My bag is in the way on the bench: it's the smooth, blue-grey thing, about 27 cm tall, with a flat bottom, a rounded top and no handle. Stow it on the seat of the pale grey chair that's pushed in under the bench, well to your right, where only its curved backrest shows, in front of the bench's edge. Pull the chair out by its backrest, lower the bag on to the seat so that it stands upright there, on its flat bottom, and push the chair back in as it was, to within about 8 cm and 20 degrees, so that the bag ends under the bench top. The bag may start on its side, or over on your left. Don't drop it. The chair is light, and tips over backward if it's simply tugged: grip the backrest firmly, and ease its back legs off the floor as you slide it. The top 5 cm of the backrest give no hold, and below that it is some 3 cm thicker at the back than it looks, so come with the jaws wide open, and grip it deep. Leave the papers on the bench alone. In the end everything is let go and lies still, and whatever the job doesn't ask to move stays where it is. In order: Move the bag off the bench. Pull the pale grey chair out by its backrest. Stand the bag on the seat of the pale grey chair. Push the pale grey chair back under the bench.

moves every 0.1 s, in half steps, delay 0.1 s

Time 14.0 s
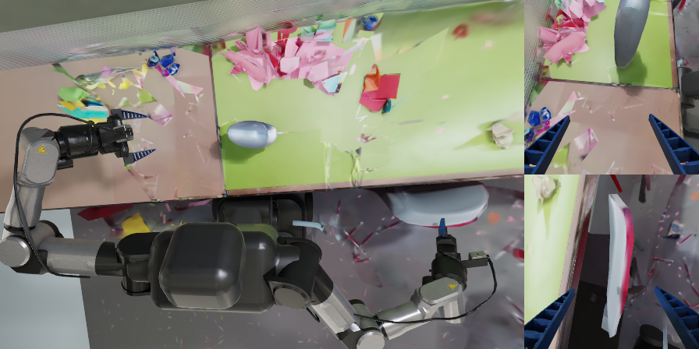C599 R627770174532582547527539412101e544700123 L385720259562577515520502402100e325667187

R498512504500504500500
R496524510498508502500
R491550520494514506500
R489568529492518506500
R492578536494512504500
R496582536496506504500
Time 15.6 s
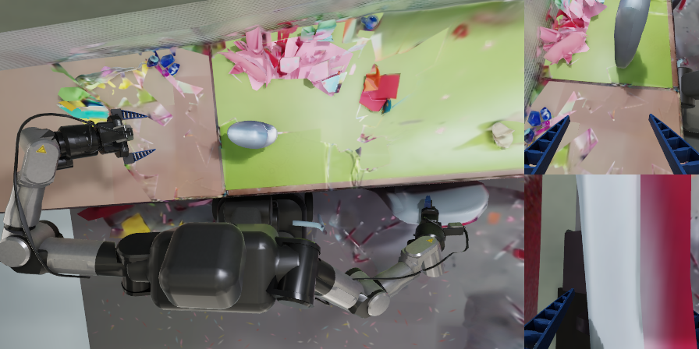C599 R628806187534586538513536408101e549716141 L385720259562577515520502402100e325666187

R500500500500500498460
R500500500500500498460
R498502498500500500460
R500500498500500500460
R500500500500500500460
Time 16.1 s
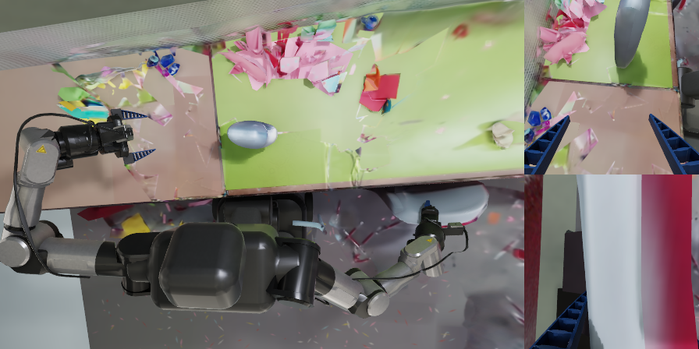C599 R628806187534586538513536407053e549716140 L385720259562577515520502402100e325666187

R500498506500500500460
R500498506500500500460
R502498504502500500460
R502496500
R502494498
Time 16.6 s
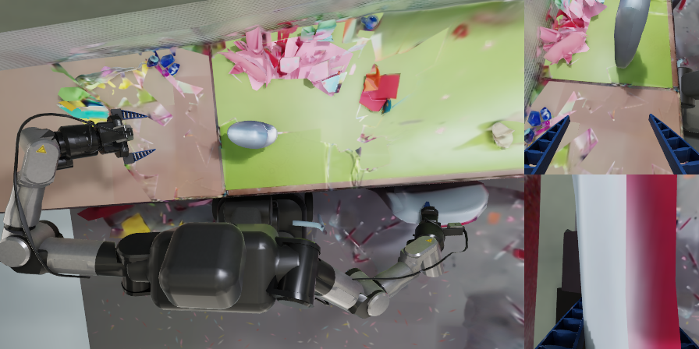C599 R628806187534586538513536407049e549716140 L385720259562577515520502402100e325666187

R500490494500500498490
R502486490
R505482482
R507480476
R507484470498502496490
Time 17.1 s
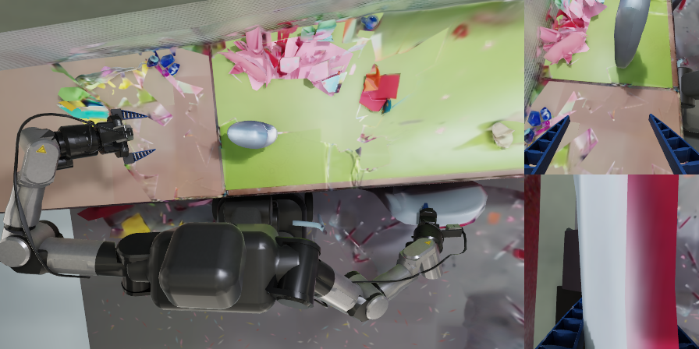C599 R626805185533586538514535407049e548716138 L385720259562577515520502402100e325666187

R506486466
R506488458500502494490
R506490452500502494490
R504490450
R504488450500502494490
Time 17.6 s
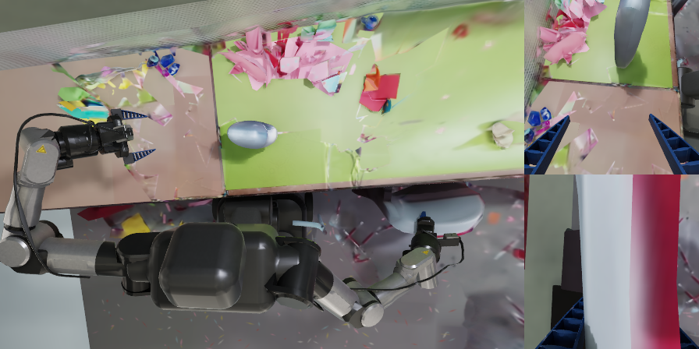C599 R624804176534586537514534407049e544715133 L385720259562577515520502402100e325666187

R505488448498502494490
R505488448498502494490
R505488448
R503488446
R503488446498502494490
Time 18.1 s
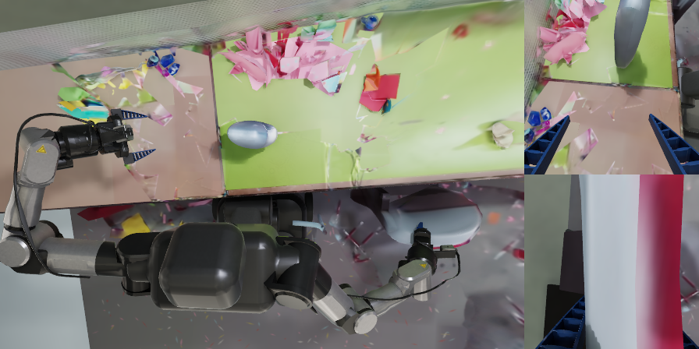C599 R622804165536586536515533407049e540714128 L385720259562577515520502402100e325666187

R503490444498502494490
R503490444
R503488444
R505488442498504494490
R505488442498504494490
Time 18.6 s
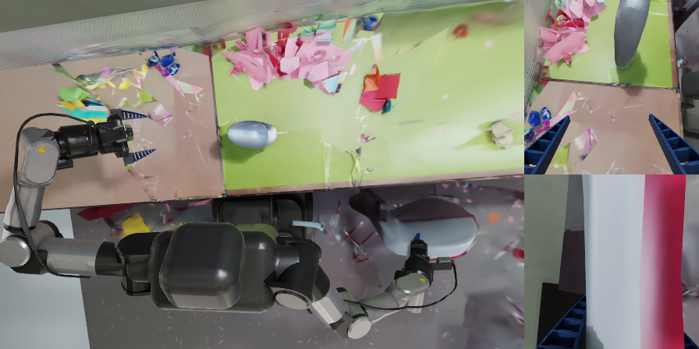C599 R620804154537586536516532407049e536714124 L385720259562577515520502402100e325666187

R503490442498502494490
R503488442
R501490442
R503490440498504496490
R503488440498504494490
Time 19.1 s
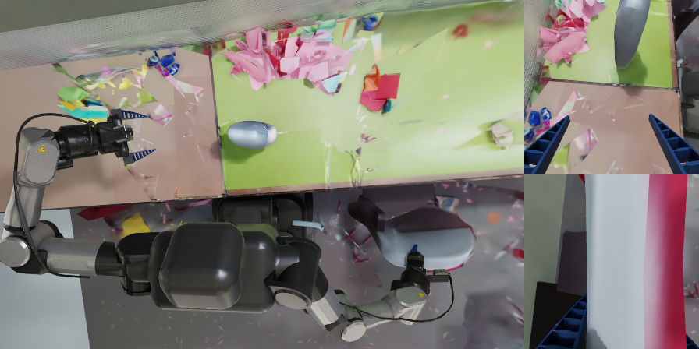C599 R618804142538585535517531406049e533714122 L385720259562577515520502402100e325666187

R503488440498504494490
R501488440498504496490
R501488444
R504488460498502496490
R506490466
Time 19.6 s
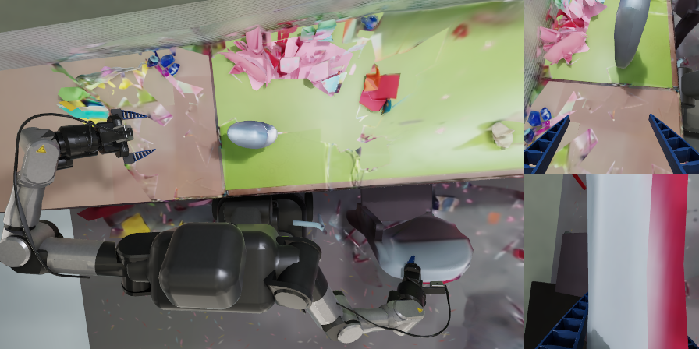C599 R616804131540585534517529406049e532714121 L385720259562577515520502402100e325666187

R506490468
R506492466
R509490480
R509492484
R509492484
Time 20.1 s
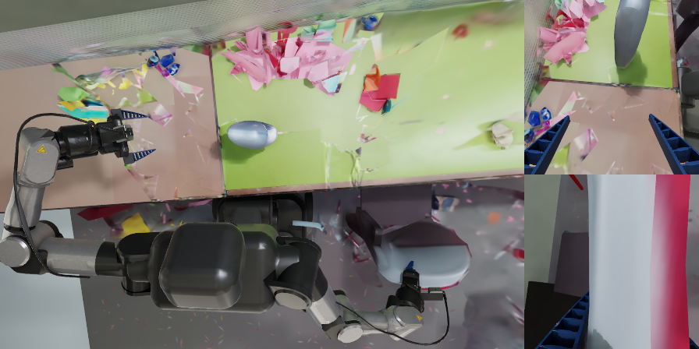C599 R615804126540585534517529406049e533714122 L385720259562577515520502402100e325666187

R509494484
R509494484
R507492486
R507492486e498498496
R507494484
